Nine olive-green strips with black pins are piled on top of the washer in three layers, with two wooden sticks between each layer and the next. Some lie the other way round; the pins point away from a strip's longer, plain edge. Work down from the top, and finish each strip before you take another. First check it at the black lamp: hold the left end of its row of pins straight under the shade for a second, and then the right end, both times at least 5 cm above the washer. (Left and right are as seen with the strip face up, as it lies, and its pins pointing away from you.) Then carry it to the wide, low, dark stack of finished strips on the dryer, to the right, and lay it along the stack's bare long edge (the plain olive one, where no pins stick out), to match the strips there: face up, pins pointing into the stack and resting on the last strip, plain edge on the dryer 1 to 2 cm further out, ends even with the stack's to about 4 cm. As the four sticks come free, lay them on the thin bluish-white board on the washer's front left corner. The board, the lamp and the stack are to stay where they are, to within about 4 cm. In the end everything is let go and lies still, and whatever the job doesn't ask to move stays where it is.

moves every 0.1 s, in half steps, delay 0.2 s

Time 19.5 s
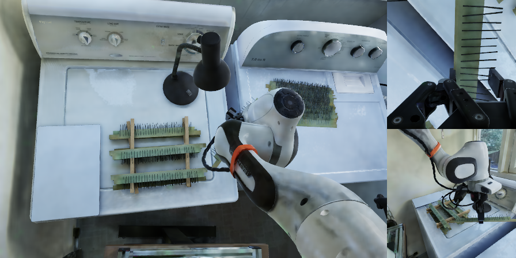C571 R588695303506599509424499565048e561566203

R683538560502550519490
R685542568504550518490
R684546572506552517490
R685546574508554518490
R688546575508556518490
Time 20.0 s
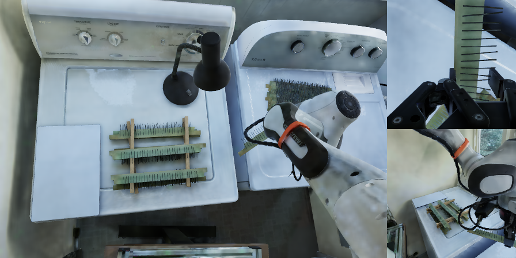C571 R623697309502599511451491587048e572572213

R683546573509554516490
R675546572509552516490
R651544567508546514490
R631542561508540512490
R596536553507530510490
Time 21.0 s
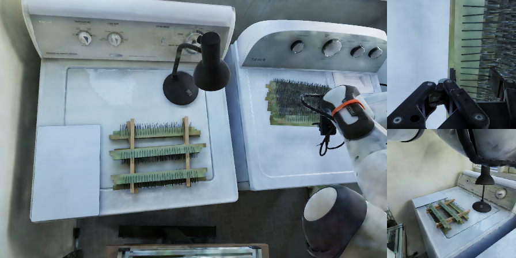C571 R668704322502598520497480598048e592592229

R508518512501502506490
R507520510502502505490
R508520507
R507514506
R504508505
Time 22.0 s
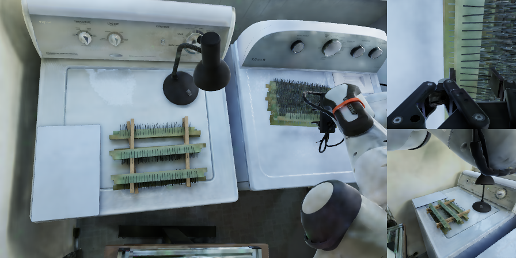C571 R669706324500598521499479598048e595596231

R498496495
R497496497
R497498497
R497498497
R497498497
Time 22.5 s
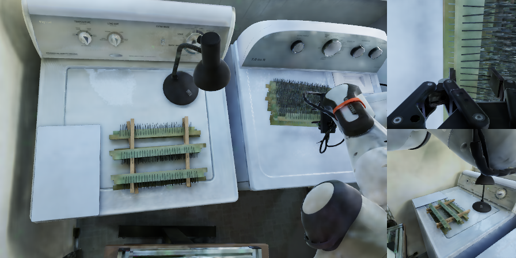C571 R669706324500598521498479598048e595596231

R497504488
R496510482
R497524473
R497536469
R498542472
R500546480
R500542491
R504538498
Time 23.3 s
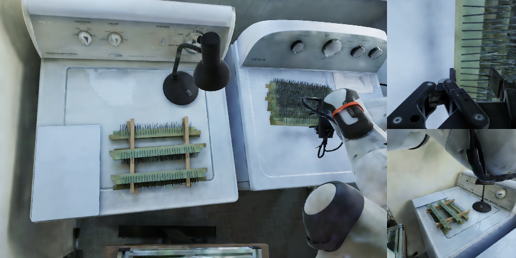C571 R669712320498598520498480598048e595596230

R505532502
R506528504
R509522505
R509518505
R509514505
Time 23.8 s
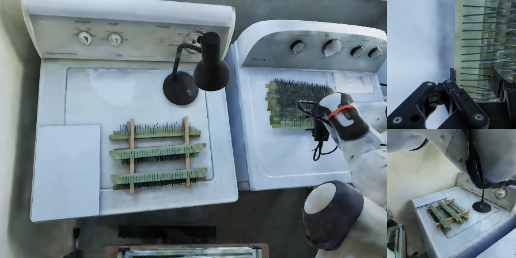C571 R668715319498598520498480598048e596596230

R509514505
R509514505
R509514505
R506514504
R505510502
R503504501
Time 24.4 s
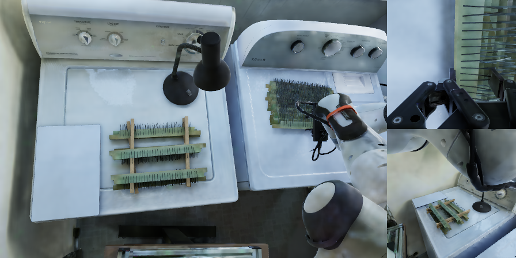C571 R669717319499598521498479598048e596597231

hold
hold
hold
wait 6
R500496500500500500514
R500498500498500501514
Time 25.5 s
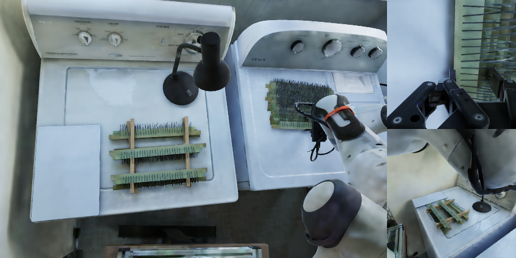C571 R669718319500598521498479598048e596598231

R500498500498500501514
R498498501498500501508
hold
hold
hold
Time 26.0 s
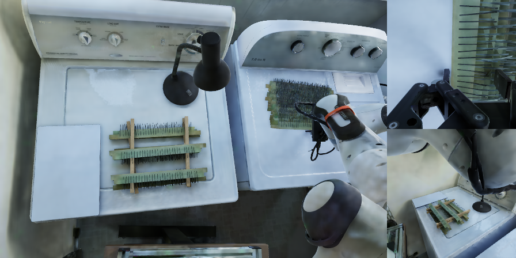C571 R669717320500598521498479598062e596598231

hold
hold
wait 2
R501482497
R501464497
R486424493500490500500
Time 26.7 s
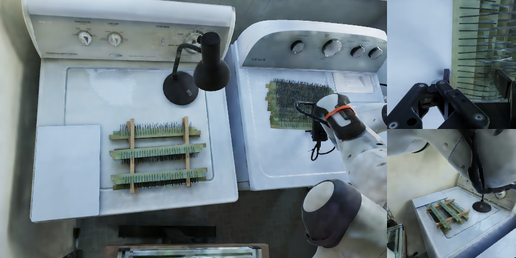C571 R669717320499598521498479598062e596596231

R471390489497480499500
R429390475495452498500
R390404460494428496500
R357440446491410495500
R342468438491400495500
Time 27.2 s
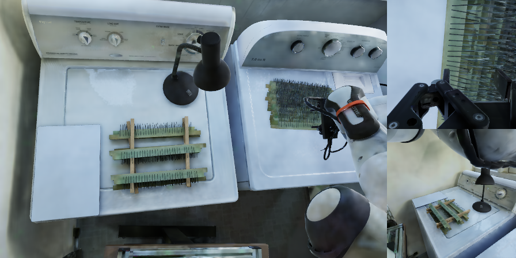C571 R662701320495598520481480596062e592589226

R337488431492396493500
R339496430494394492500
R342498429494392492500
R345494430495392489500
R348492431497392488500
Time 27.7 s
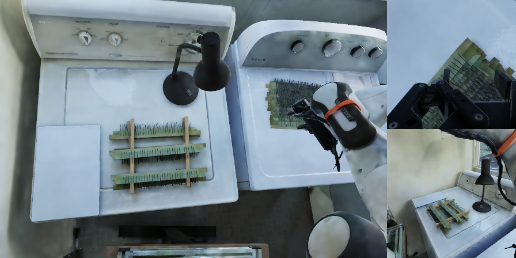C571 R633697313487599510426484566062e582578218

R349492433499392487500
R349492434501392487500
R354492435501392488500
R357492437503392488500
R360492438505392487500
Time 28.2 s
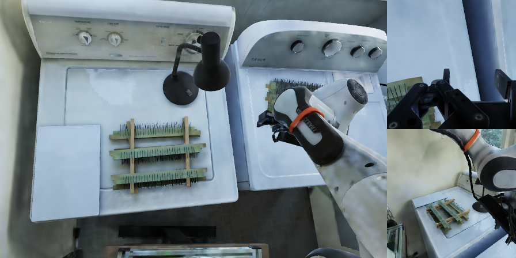C571 R603696305487599499401487504062e571570211

R362492442509392487500
R361492446511392486500
R364492447514392487500
R365492449514392487500
R368492450515392489500
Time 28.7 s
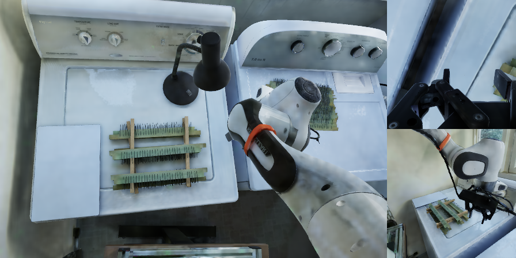C571 R573695296493600494420491441062e559565202

R368492452516392491500
R375492456516396493500
R381492460517402494500
R397494467516416497500
R413494473515428500500
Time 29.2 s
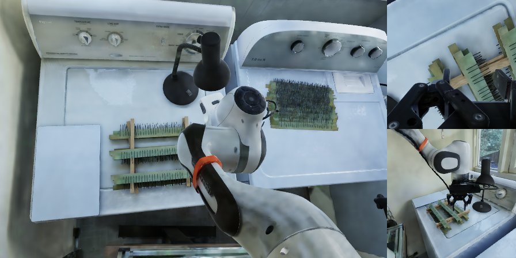C571 R546694288500600496474496403062e550563192

R439496482512446501500
R457496489512460501500
R477498497510476502500
R489498500510486502500
R495500504508494503500
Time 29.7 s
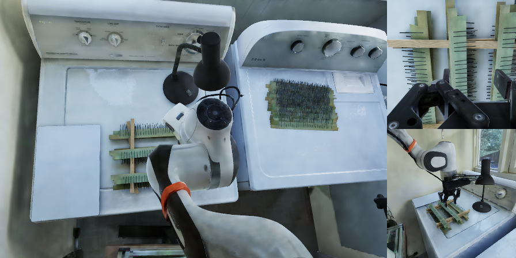C571 R533693284501600499508499400062e547562187

R497500503508496503500
R498500505508496503500
R498500505508496503500
R499498503507498501500
hold
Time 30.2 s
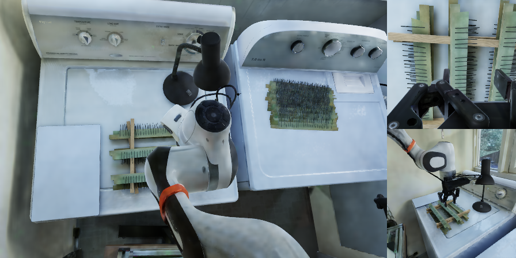C571 R532693284500600500510500401062e546562186

hold
hold
hold
hold
hold
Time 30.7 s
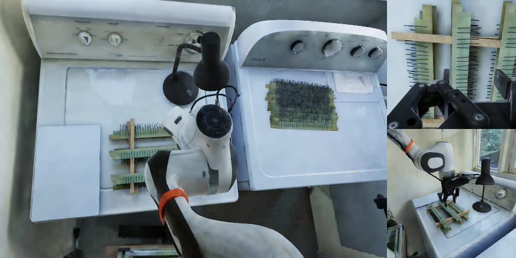C571 R532693284500600503511503401062e546562184

hold
R485508500
R469514499
R439530497
R416544494
R410558495
R417568496
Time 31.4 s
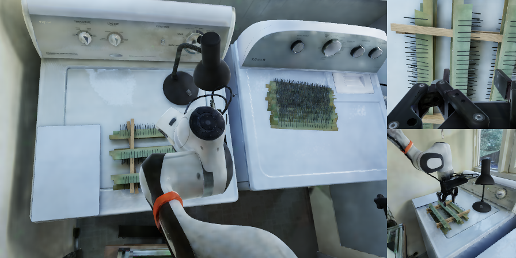C571 R526695283500600504513504401062e545562186

R442572502
R461574507
R478570510
R487562510
R492548510
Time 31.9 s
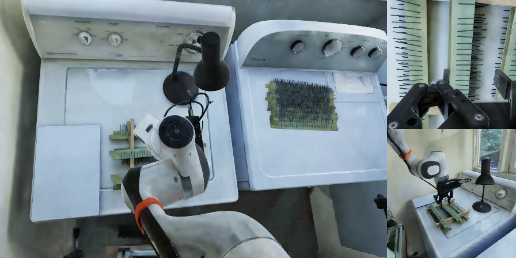C571 R515705281500600504512504401062e546563195

R494536511
R499524512
R499516513
R499512513
R499510513
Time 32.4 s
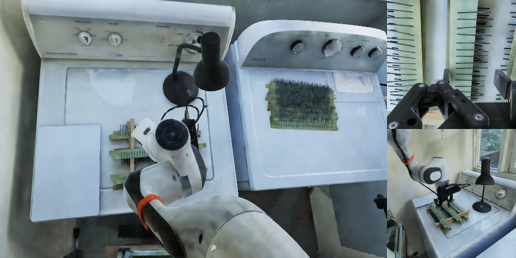C571 R514711281499600503512503401062e547565201

R499508513
R499508513
R499508512499502498460
R498506510500500500460
R496504506500500500460
